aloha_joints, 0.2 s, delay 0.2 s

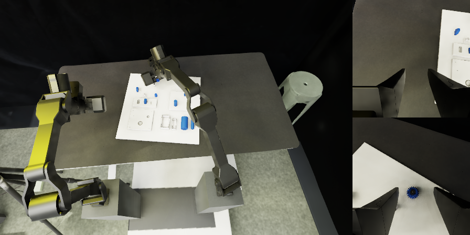R joints 24 140 122 -35 0 0, 564 -5 53, 54 24 -81, 40 -92 0, 49. L joints 6 73 65 -47 3 5, 330 277 182, 57 0 -82, 1 -100 0, 32. Camera -115 -49 865, 47 -3 -88, -8 -100 0
[0.107, 1.281, 1.134, -0.824, 0.060, 0.085, 0.37, 0.414, 2.451, 2.124, -0.616, 0.000, -0.003, 0.57]

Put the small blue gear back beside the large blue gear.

[0.107, 1.281, 1.134, -0.824, 0.060, 0.085, 0.37, 0.424, 2.472, 2.141, -0.612, 0.004, 0.002, 0.57]
